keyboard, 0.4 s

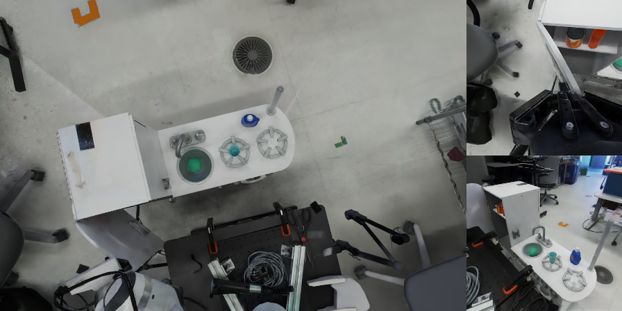R -397 1088 -254, -38 85 36, 87 19 46, 0. Camera 1503, -1 100 7, 100 1 0

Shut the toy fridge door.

> d19 w29 k9 e12 l2
